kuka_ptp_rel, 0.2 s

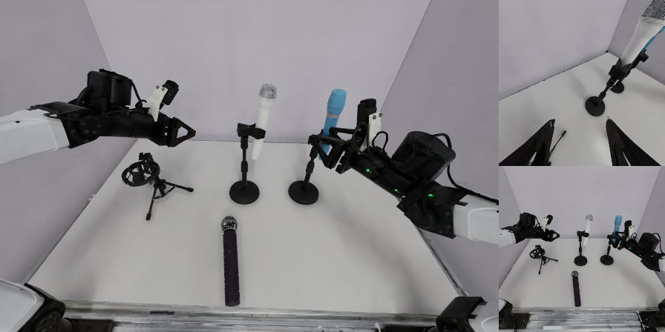R joints 31 69 38 35 -7 7, 338 -171 321, 78 62 7, -63 77 11, 74. L joints -21 84 74 -18 19 4, 404 189 291, 66 -59 -47, -64 -77 8, 71. Camera -90 6 592, 76 0 -65, 2 -100 1

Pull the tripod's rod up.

R: PTP_REL {A1 -0.06, A2 0.25, A3 0.03, A4 0.36, A5 -0.12, A6 0.41}
R: GRIP(71.9)
L: PTP_REL {A1 0.12, A2 -0.25, A3 3.58, A4 -7.53, A5 -5.79, A6 -3.23}
L: GRIP(70.1)
